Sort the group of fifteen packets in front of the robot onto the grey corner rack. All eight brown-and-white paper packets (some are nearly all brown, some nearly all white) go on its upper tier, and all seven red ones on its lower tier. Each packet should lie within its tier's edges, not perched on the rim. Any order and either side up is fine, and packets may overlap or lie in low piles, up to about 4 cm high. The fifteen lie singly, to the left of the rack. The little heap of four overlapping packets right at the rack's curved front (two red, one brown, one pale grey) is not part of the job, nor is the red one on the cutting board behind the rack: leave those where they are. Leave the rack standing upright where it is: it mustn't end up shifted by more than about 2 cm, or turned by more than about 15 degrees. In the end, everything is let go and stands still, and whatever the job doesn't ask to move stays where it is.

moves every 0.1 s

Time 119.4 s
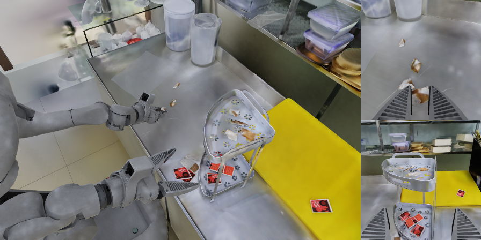C551 R504669342579538548551503414119e359613273 L478734453543563565583500445032e359663391

hold
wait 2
L503490495501505500507
L506480489501509499500
L512465479502518497500
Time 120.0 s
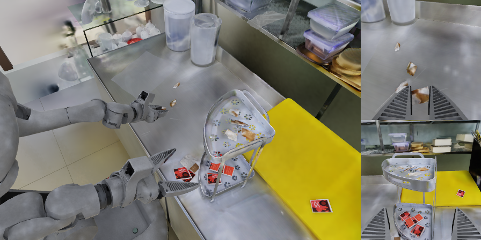C551 R504669342579538548551503414119e359613273 L480728450550561561578500437033e356662393

L517453471504524497500
L517447468505527497500e468493527
L518446466504529496507
L517445468503529495500
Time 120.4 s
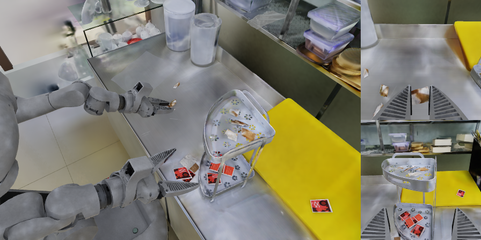C551 R504669342579538548551503414119e359613273 L488706436574555539548499412033e345659405

L517444470503528495500
L518442470504528495500
L520441470504529494500
L520441470503529494500
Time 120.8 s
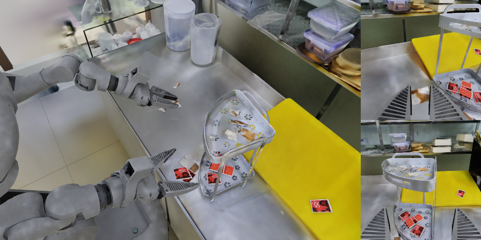C551 R504669342579538548551503414119e359613273 L496684422588548507508499400034e343653425

L520440471502528494500e519481551
L521440472501528494500
L522440472501528494500
L526443474501526494500
